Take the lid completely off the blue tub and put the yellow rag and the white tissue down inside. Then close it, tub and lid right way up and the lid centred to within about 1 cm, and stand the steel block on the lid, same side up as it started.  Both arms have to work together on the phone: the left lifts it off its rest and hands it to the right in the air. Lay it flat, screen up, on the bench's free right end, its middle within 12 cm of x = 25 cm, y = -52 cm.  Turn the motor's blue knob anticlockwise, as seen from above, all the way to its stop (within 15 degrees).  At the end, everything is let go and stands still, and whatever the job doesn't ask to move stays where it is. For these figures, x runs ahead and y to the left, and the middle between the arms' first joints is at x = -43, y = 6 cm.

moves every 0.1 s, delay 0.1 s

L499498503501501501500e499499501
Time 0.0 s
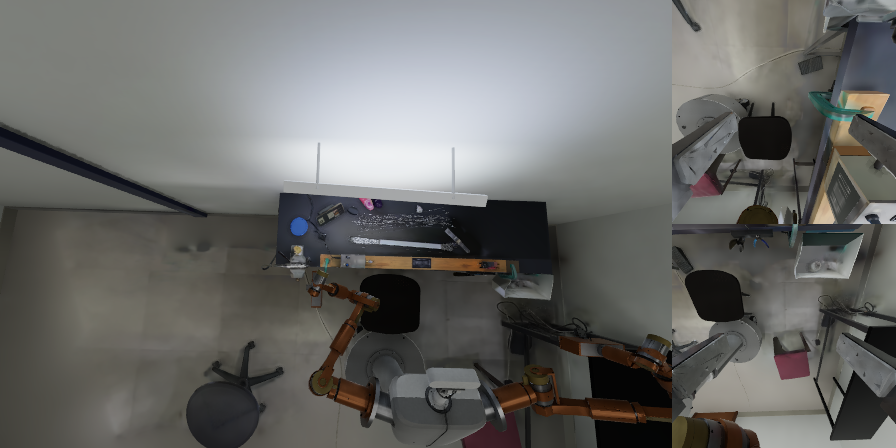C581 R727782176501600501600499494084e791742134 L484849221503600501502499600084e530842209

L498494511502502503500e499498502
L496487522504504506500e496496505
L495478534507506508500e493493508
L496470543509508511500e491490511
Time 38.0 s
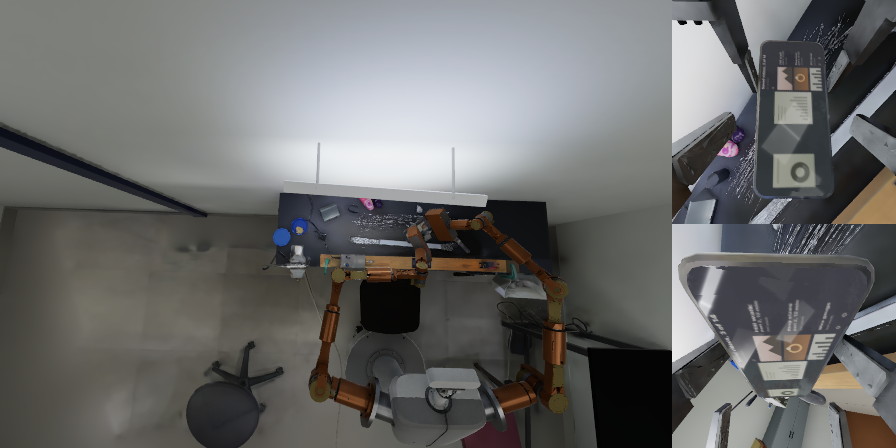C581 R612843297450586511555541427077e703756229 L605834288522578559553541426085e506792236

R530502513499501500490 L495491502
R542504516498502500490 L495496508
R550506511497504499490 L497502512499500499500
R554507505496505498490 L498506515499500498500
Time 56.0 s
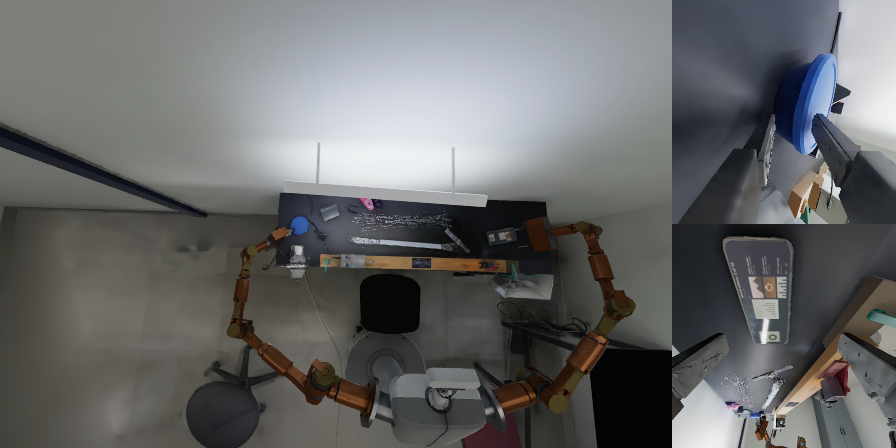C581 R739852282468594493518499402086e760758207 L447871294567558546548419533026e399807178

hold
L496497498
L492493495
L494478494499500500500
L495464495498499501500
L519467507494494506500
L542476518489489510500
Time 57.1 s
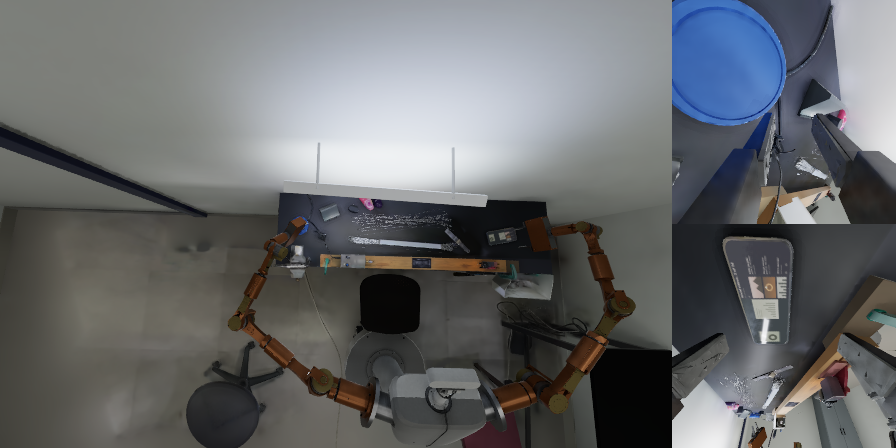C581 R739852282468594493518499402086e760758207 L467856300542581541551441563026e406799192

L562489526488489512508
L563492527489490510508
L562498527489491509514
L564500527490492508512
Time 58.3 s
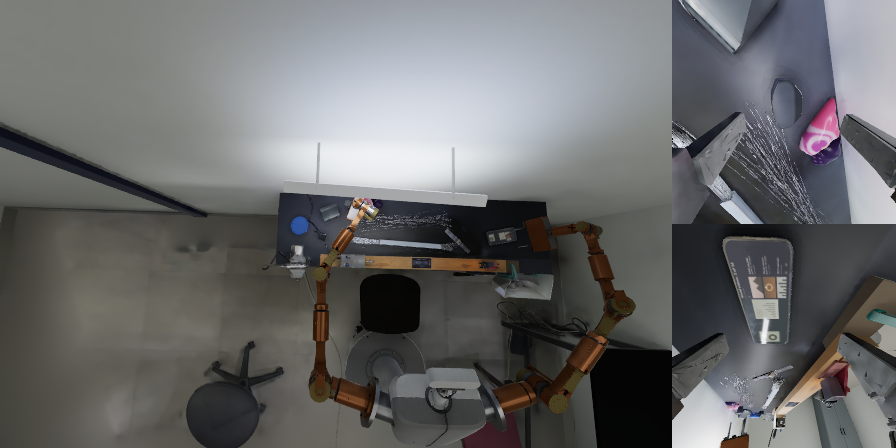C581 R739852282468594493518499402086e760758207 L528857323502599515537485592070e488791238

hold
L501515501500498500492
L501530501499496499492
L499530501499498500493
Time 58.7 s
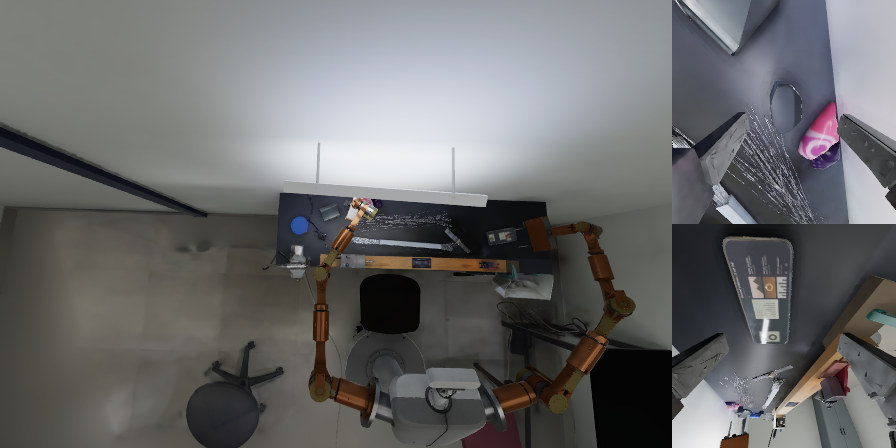C581 R739852282468594493518499402086e760758207 L528860324502599515535485593065e488792238

L501524501500500500495
L501518502
L501515502
L501508500499500500463
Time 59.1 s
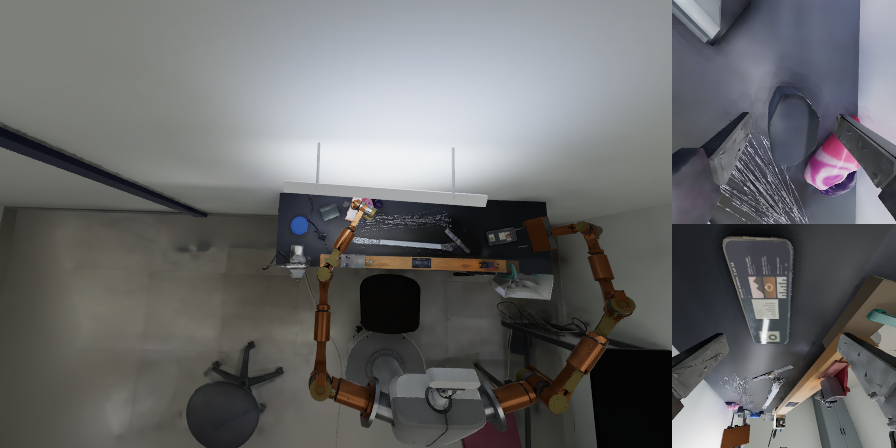C581 R739852282468594493518499402086e760758207 L528869325502599515533485593059e491797237

L500503500500500500463
L501501500500500500482
L500500500500500500485
L500500500500500500485
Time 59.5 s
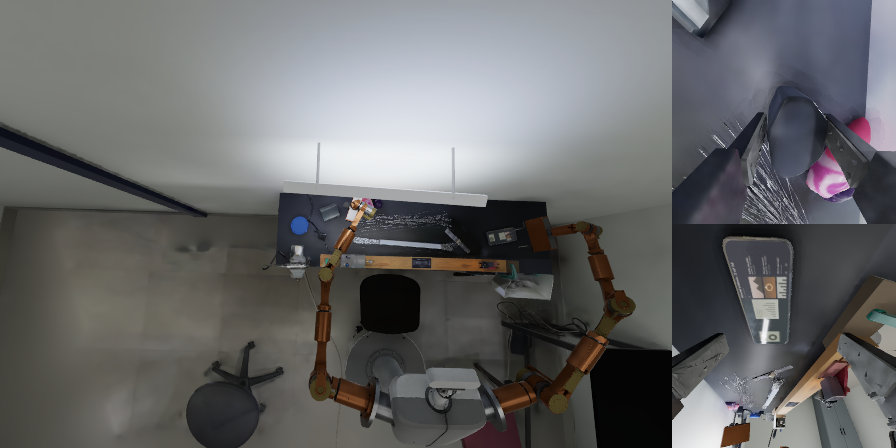C581 R739852282468594493518499402086e760758207 L528871325502599514533486593038e493798237

L500500500500500500485
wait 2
L500491500
L500482500
L496466499500502500490
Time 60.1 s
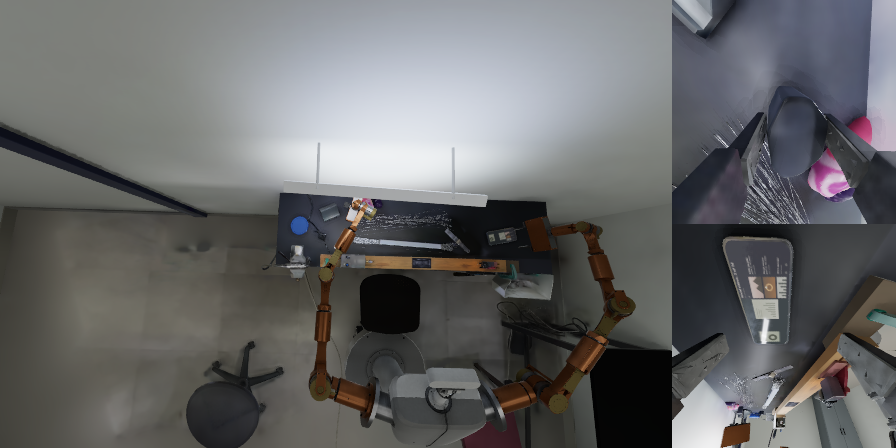C581 R739852282468594493518499402086e760758207 L528870324502599514534486593038e492797237

L492452498500503500490
L474461492501510500490
L460477486501517500490
L444491482500521500490
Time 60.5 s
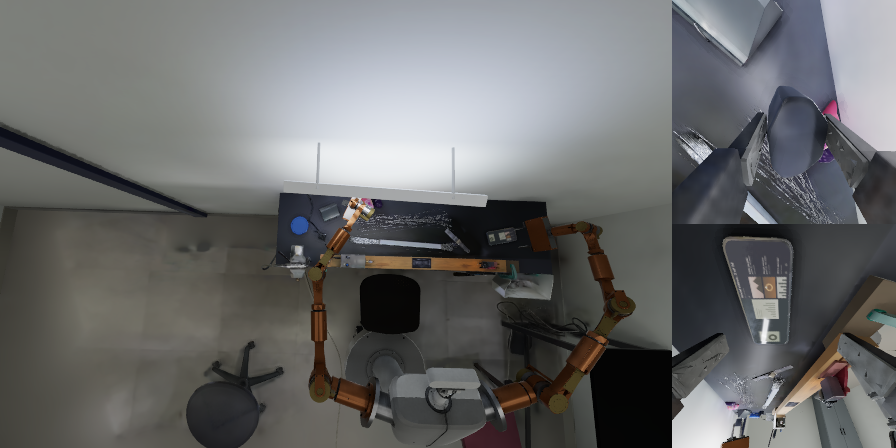C581 R739852282468594493518499402086e760758207 L522854322504599514545486588038e480790237

L440498479500524500490
L437500478500524500490
L437501477500524500490
L438501477500524500490
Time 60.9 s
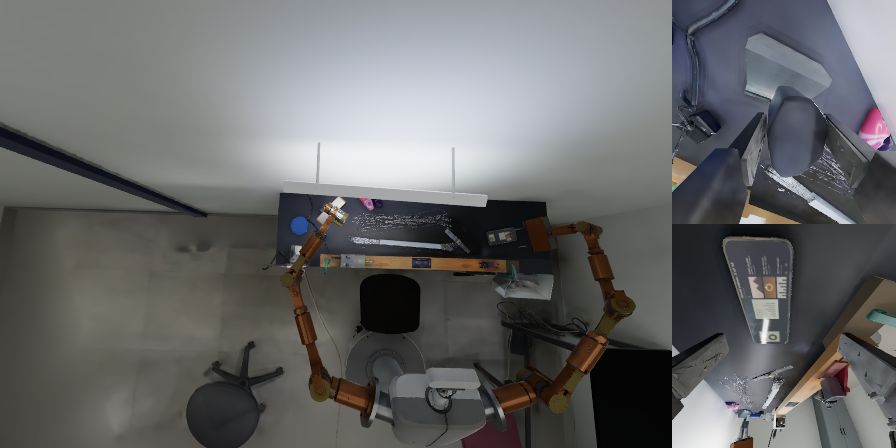C581 R739852282468594493518499402086e760758207 L497853313508599512574487566038e453792231

L438501477500524500490
L438500477500524500490
L438500477500524500490
L446501480500521499490
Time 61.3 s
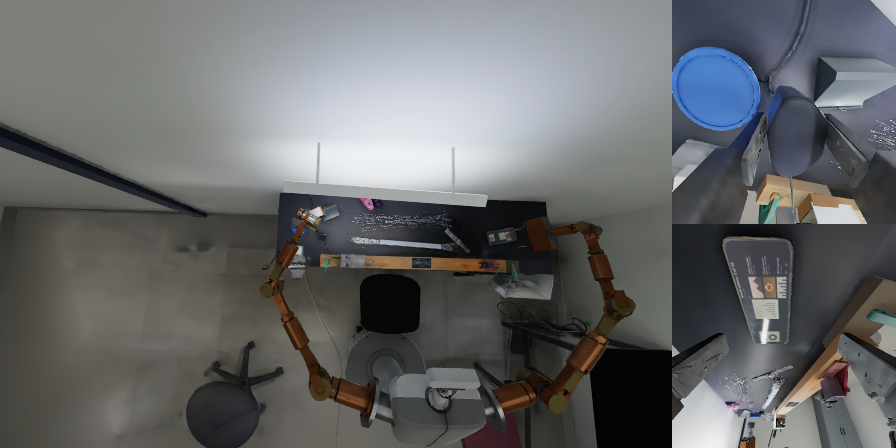C581 R739852282468594493518499402086e760758207 L471854304511599508593487534038e433793221

L452501482500518500490
L474500490500509500490
L492500497
hold
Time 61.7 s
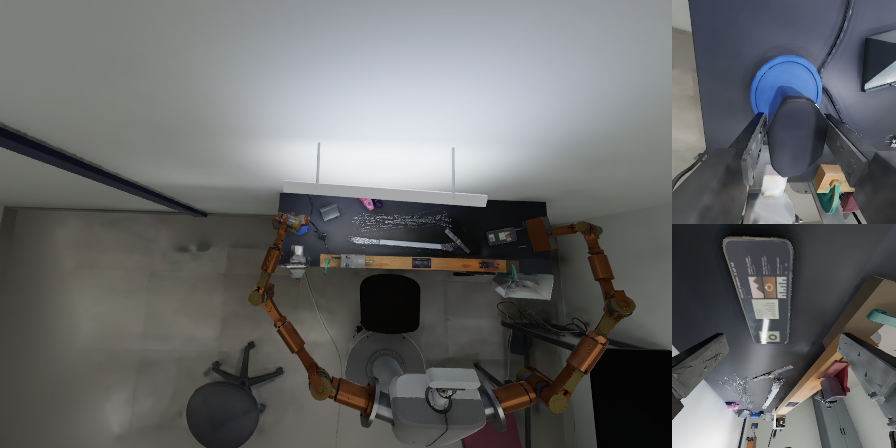C581 R739852282468594493518499402086e760758207 L455854299513599505598487515038e424793215

hold
hold
L501508502
L502517503
L502521502
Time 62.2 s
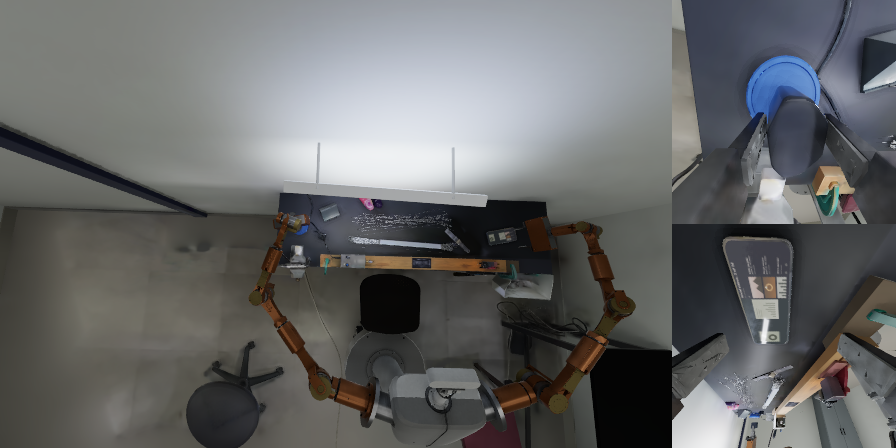C581 R739852282468594493518499402086e760758207 L455856299513599505598486515038e424794215

L501520502
L500514501
L500508500
L499504500500500500521
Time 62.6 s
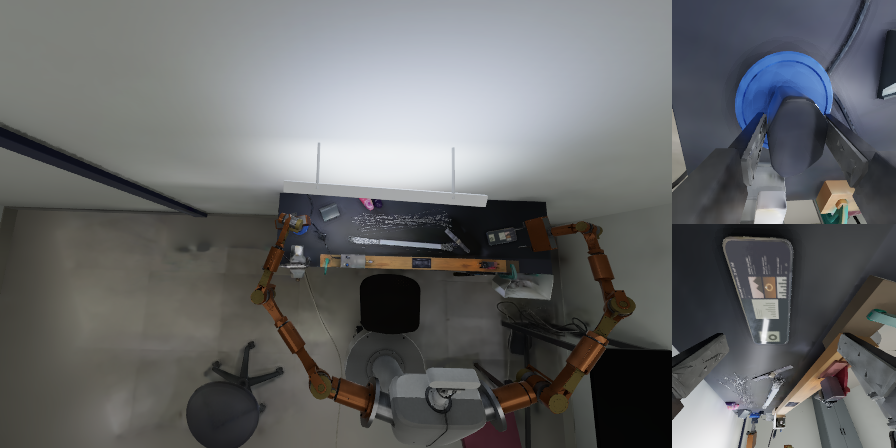C581 R739852282468594493518499402086e760758207 L456863300513599505598486515038e425796215

L500502500500500500521
L500501500500500500510
hold
hold
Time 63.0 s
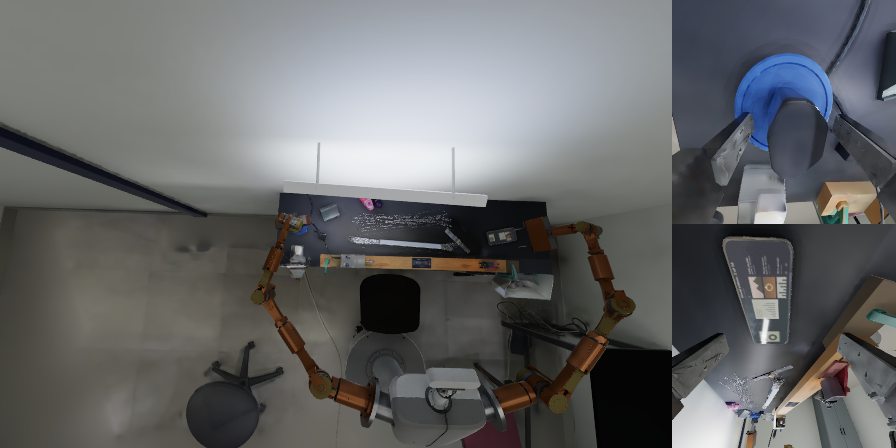C581 R739852282468594493518499402086e760758207 L456863300513599506598486515058e425796215

hold
L499491499
L497481499
L508470494
L519463489
L532462484
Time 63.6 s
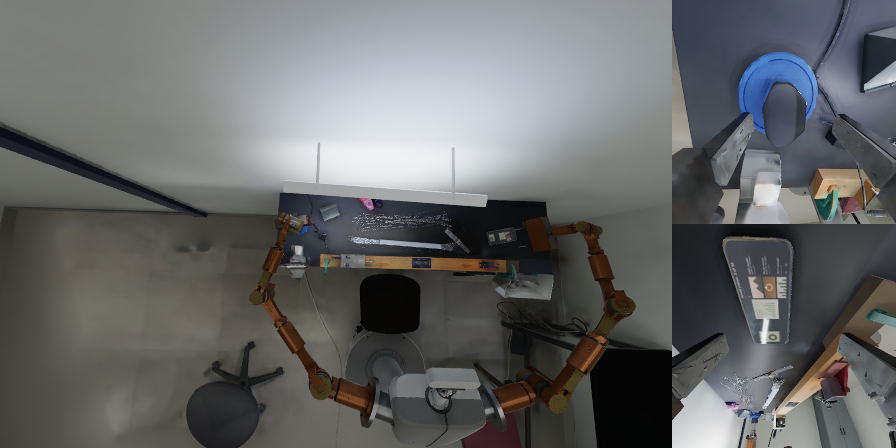C581 R739852282468594493518499402086e760758207 L458855298513599505598486515058e425794215

L541463481
L542467479500504500500
L541471478500507501500
L538478477501512502500
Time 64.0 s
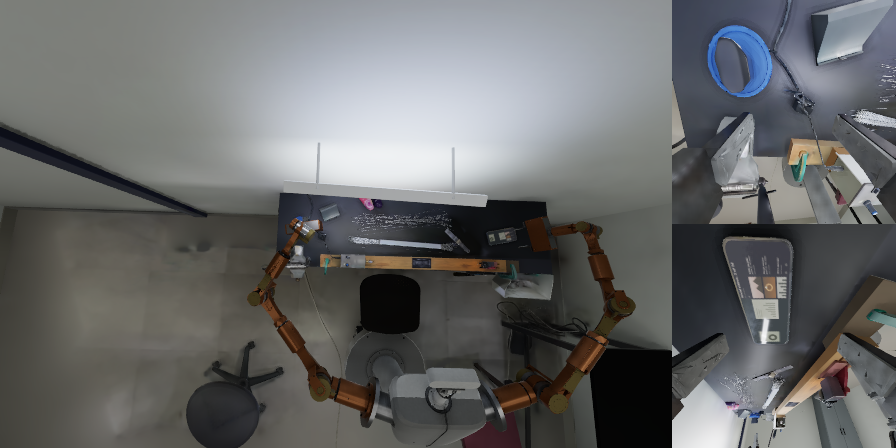C581 R739852282468594493518499402086e760758207 L474840289513599505598486512058e424790215

L536483476501517502500
L533490475501523502495
L531495474501527502495
L528499473501529503495
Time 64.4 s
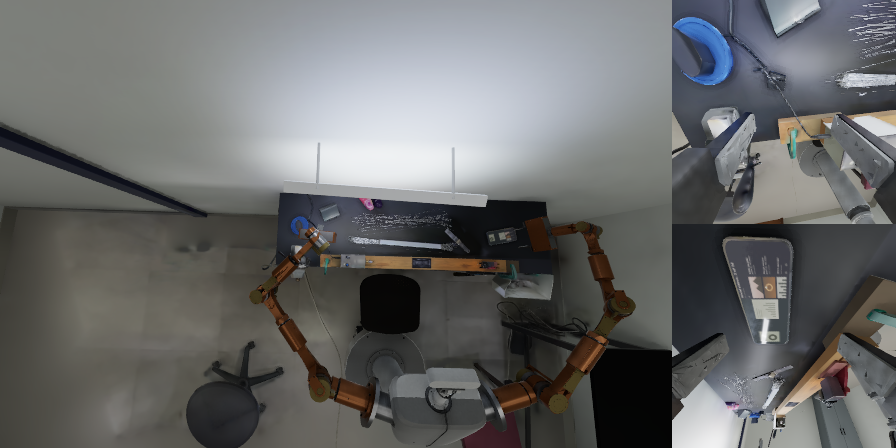C581 R739852282468594493518499402086e760758207 L489834279512599503598489483055e427789218

L528500473501530503500
L528500473501530503495
L528500473501530503500
L528500473501530503500
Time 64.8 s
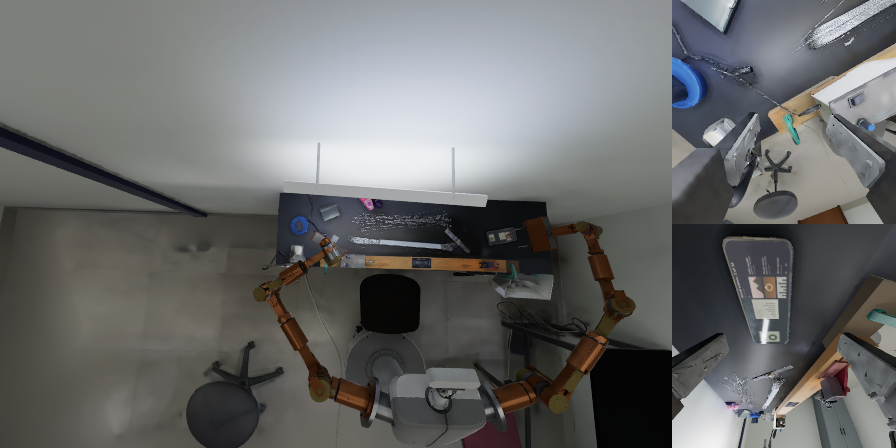C581 R739852282468594493518499402086e760758207 L500834267508600500581494442049e431789220

L528500473501530503500
L529500473501531503494e515494511
L529500473501531503494e517494511
L525499477501527503495
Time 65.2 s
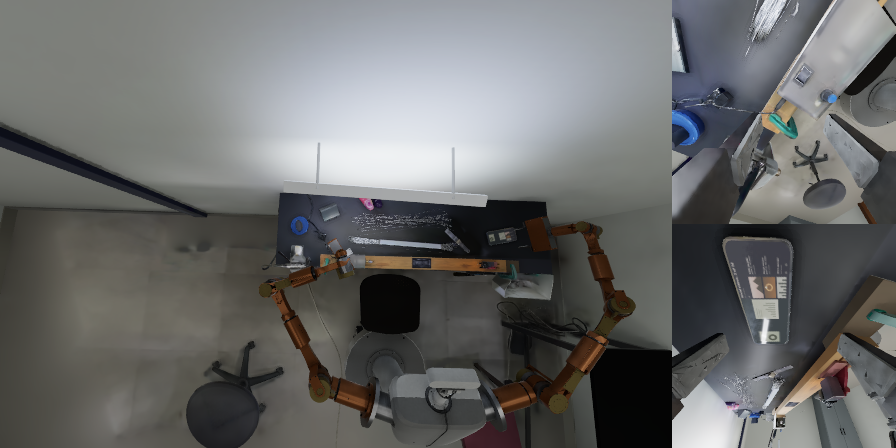C581 R739852282468594493518499402086e760758207 L512834255503600499547498412044e437788224

L522500480501523503500
L512500489501512501500
L503500497500503500500
hold
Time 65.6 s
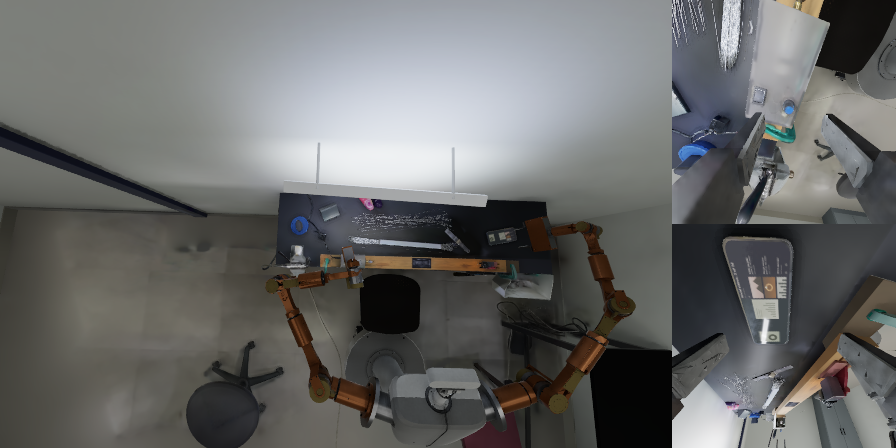C581 R739852282468594493518499402086e760758207 L519834248500600500522500402041e442788227

hold
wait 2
L499510500500500500495
L498519499500500500495
L498523499500500500493
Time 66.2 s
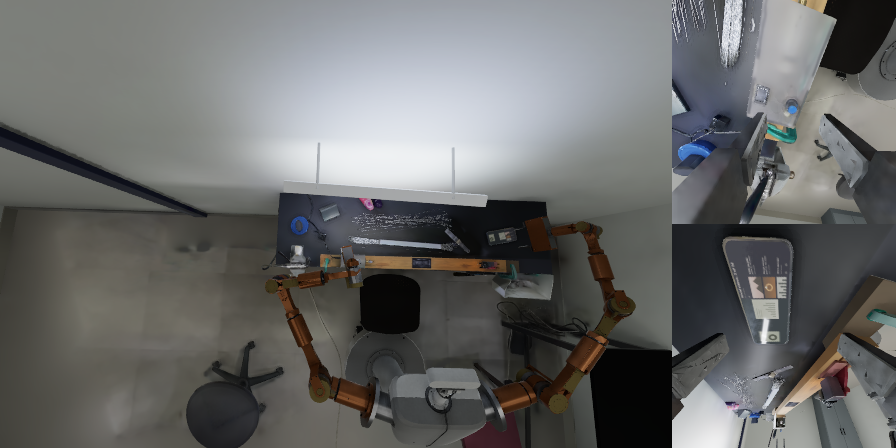C581 R739852282468594493518499402086e760758207 L519836248500600500523500403037e442789227

L498524499500500500493
L499518499500500500493
L499512499500500500495
L500507500500500500493
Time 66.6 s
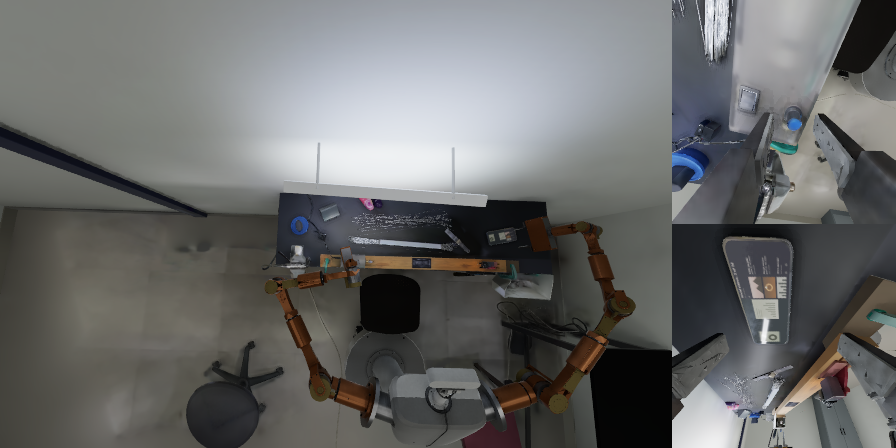C581 R739852282468594493518499402086e760758207 L518844248500600500523500403028e440793225

L500503500500500500493
L500501500500500500493
L500500500500500500493
L500500500500500500493
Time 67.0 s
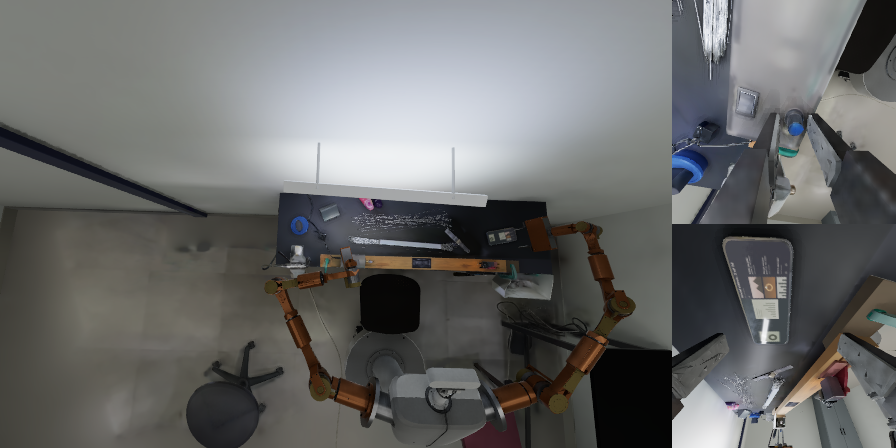C581 R739852282468594493518499402086e760758207 L518845248500600500523500403018e440793225

L500500500500500500493
L500500500500500500495
L500500500500500500495
L500500500500500500495
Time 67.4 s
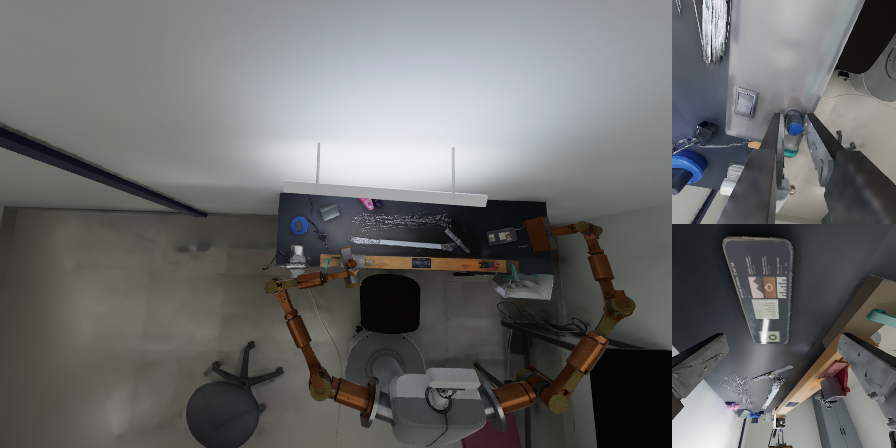C581 R739852282468594493518499402086e760758207 L518845248500600500523500403014e440793225

L500500500500490500507
L500500500500480500500
L500500500500467500500
L500500500500457500500
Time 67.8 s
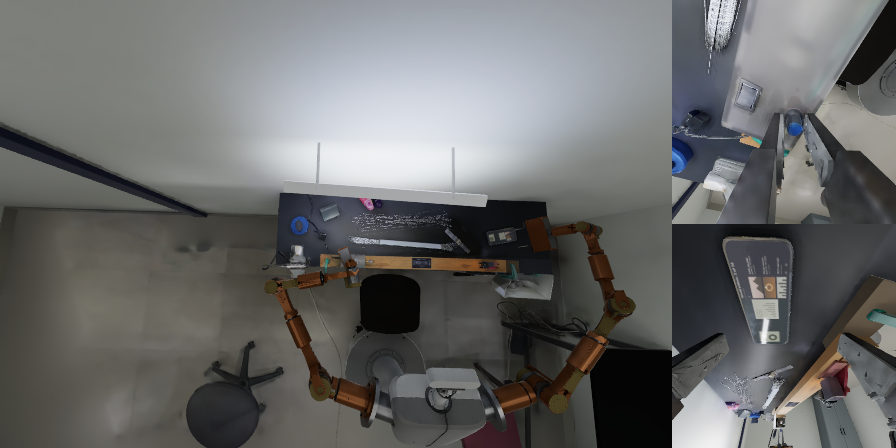C581 R739852282468594493518499402086e760758207 L518845248500600500544500410014e440793225

L500500500500454500500
L500500500500454500500
L500500500500455500500
L500500500500455500500
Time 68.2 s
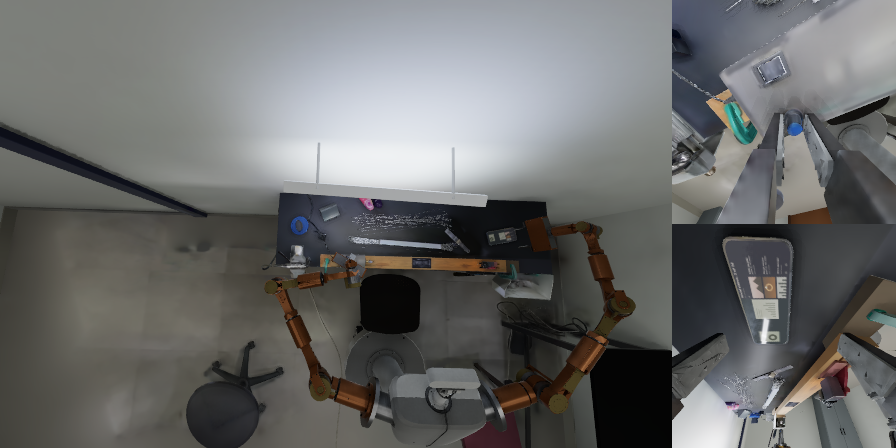C581 R739852282468594493518499402086e760758207 L518845248500600500591500459014e440793225

L500501500500454500500
L500500501500454500500
L500500501500454500500
L499500500500454500500
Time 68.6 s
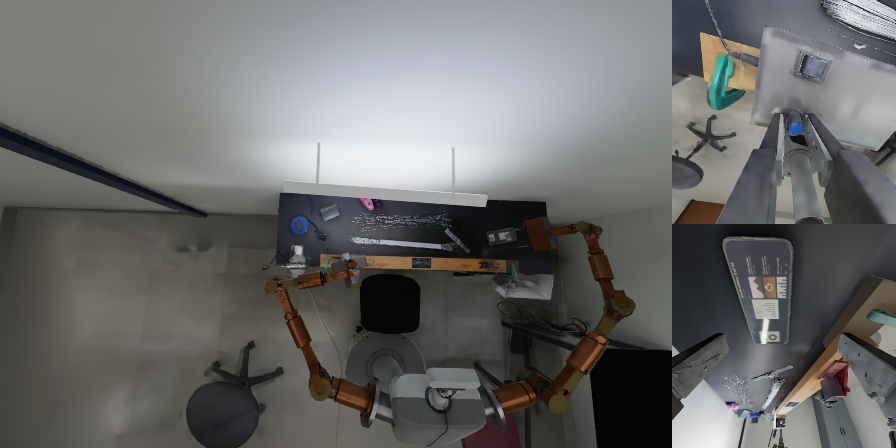C581 R739852282468594493518499402086e760758207 L518845248500600500596499529014e440794225

L499500500500455500500
L500500501500455500500
L500500500500464500500
L500500500500474500500
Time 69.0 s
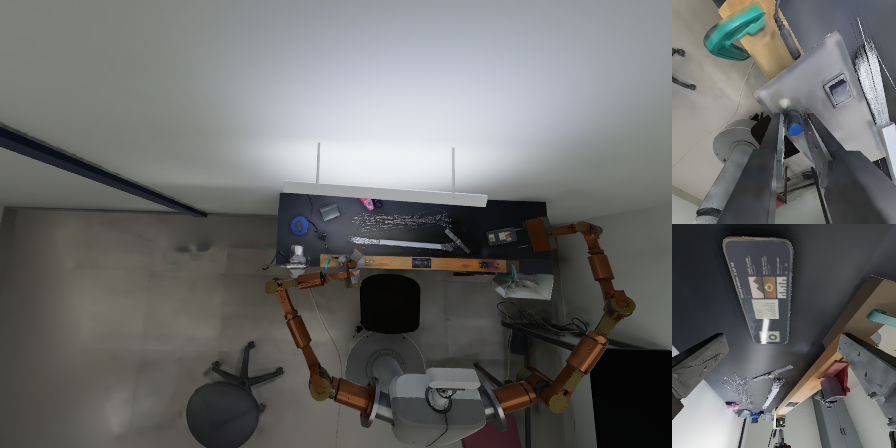C581 R739852282468594493518499402086e760758207 L519845248501600500558499582014e440794225

L500500500500486500500
hold
hold
hold
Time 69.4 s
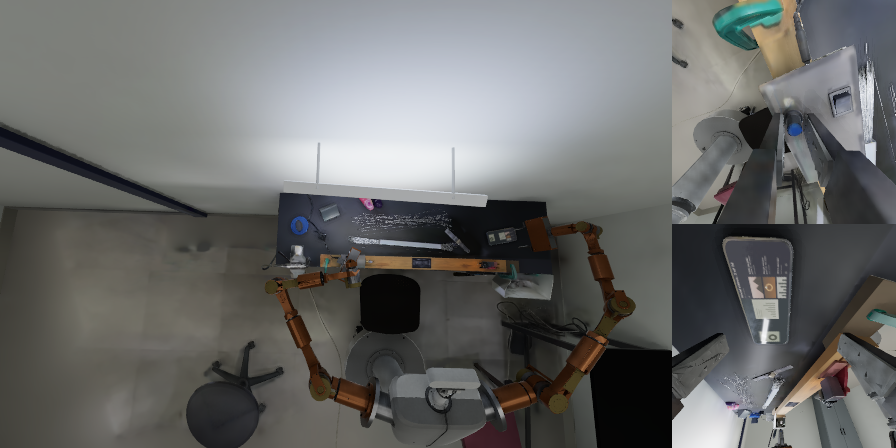C581 R739852282468594493518499402086e760758207 L518845248501600500543499590014e440794225

L500500500500500500527
L500499500500500500527
L500498500500500500510
L500498500
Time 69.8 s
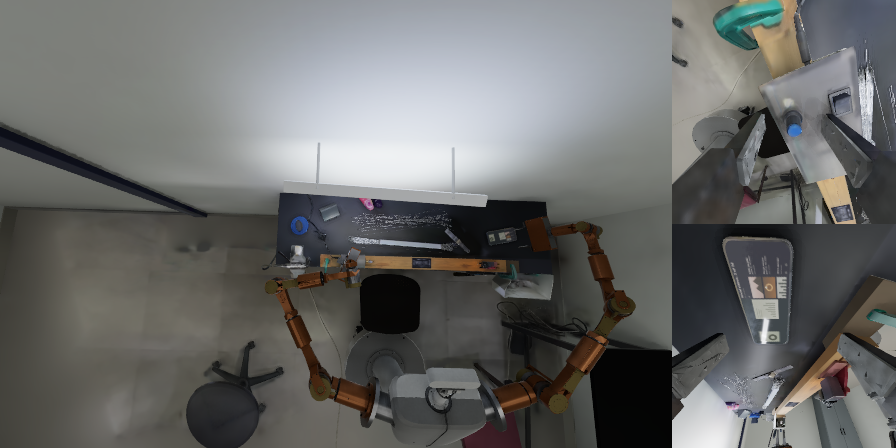C581 R739852282468594493518499402085e760758207 L518845248500600501542499591041e440793225

L500488500500501500504
L500478500
L500471501500500500507
L500470501500500500506
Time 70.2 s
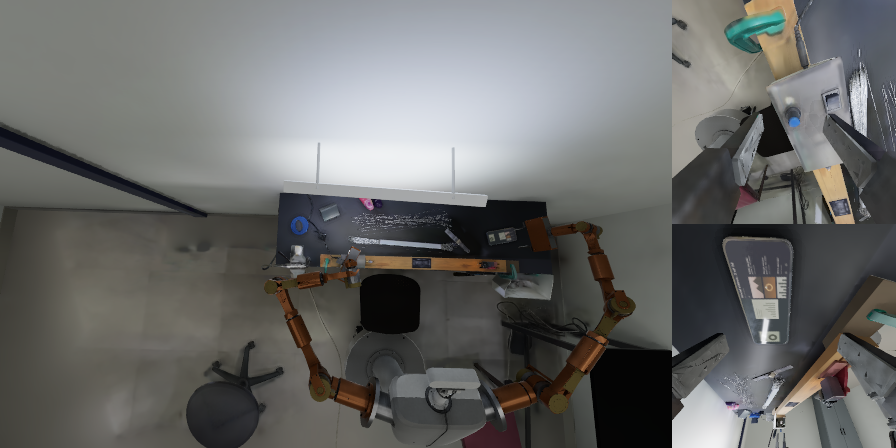C581 R739852282468594493518499402085e760758207 L517840248500600500542500591046e440791226

L501482501
L501494500
hold
hold
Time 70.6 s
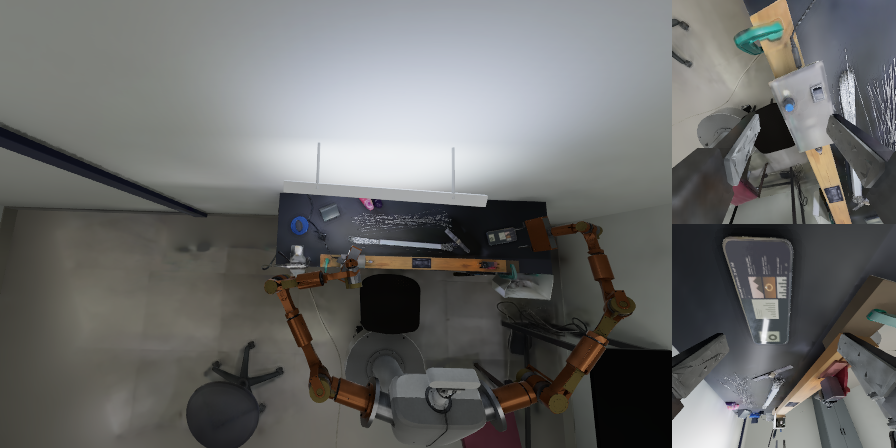C581 R739852282468594493518499402085e760758207 L518833248500600501542499591049e441788227

hold
hold
hold
hold
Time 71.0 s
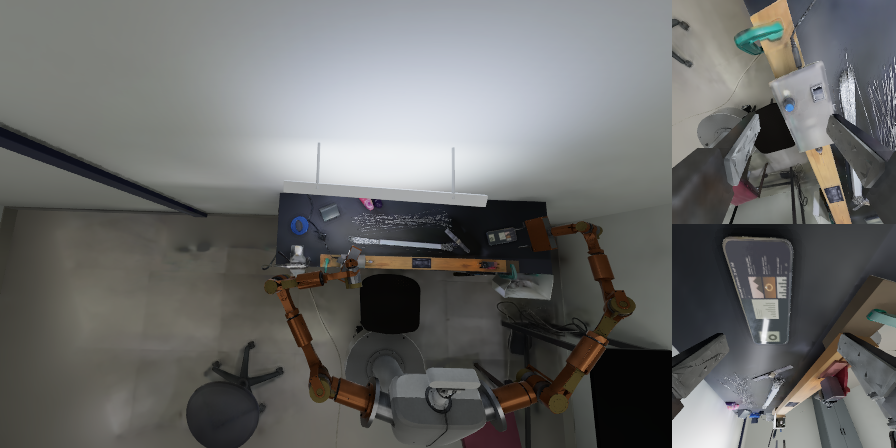C581 R739852282468594493518499402085e760758207 L518833248500600500542499591049e441788227

hold
hold
hold
hold
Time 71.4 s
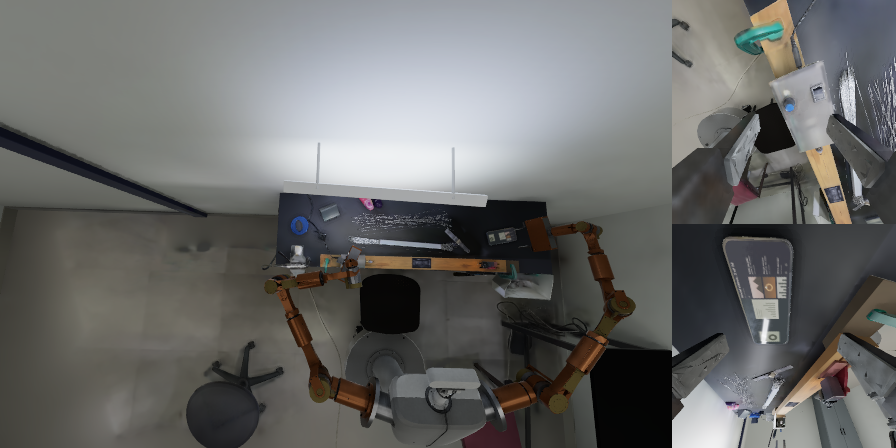C581 R739852282468594493518499402085e760758207 L518833248500600500542499591049e441788227

hold
hold
hold
hold
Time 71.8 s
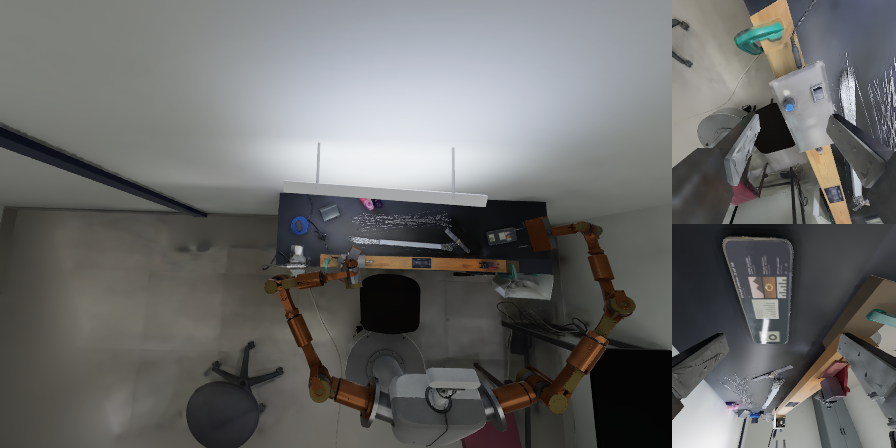C581 R739852282468594493518499402085e760758207 L518833248500600500542499591049e441788227

done
